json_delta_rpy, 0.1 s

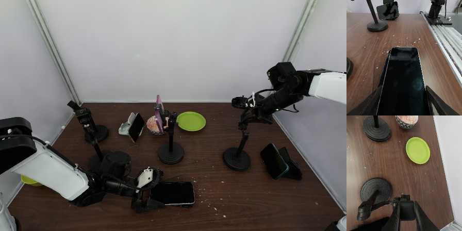R 395 -269 173, 34 46 -82, 94 -13 32, 22. L 174 44 30, 2 -89 -46, -100 -3 1, 71. Camera -88 6 583, 77 0 -63, 0 -100 0

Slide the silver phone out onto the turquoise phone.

{"right": {"grip": 0.00}, "left": {"position": {"x": 0.7, "y": -0.1, "z": -2.1}, "grip": 0.32}}
